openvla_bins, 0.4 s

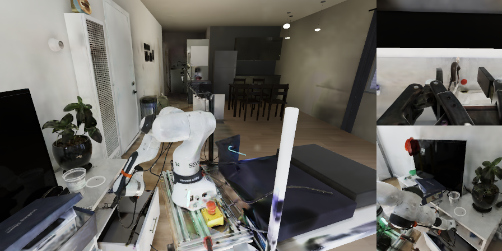R -499 527 1238, -54 79 30, -4 33 -94, 50. Camera 1247, 0 -95 -33

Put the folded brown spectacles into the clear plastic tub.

128 128 128 128 128 128 147
